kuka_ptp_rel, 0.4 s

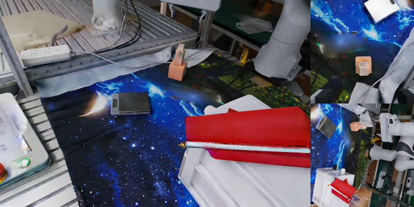R joints -33 -13 4 -153 1 141 -18, 355 -201 242, 0 0 -100, 54 -84 0, 77. Camera 841 307 453, -45 -60 -66, -83 56 6

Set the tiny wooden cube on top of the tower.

END
